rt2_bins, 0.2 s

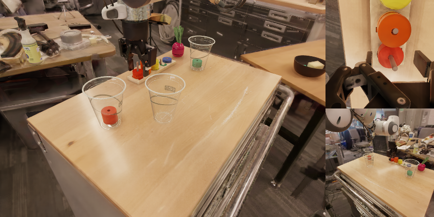R 781 40 32, -1 -1 -100, -100 -5 1, 64. Camera 341 455 348, 49 -62 -62, -77 -64 4

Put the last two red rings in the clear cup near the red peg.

0 128 128 128 128 128 128 68
